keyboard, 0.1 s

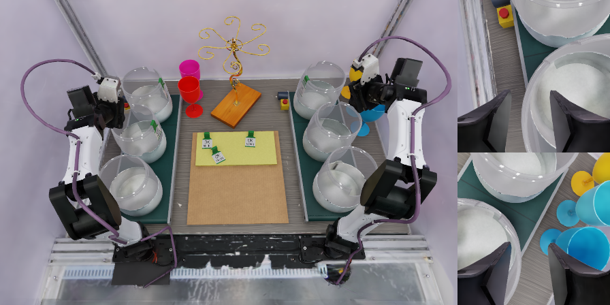R 399 708 598, -25 62 74, 85 -23 48, 41. L -402 754 576, 3 60 80, 97 17 -16, 40. Camera 955, -2 87 49, 100 2 0

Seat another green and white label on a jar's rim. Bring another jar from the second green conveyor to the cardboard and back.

R> x1 L> r15 i2 j1
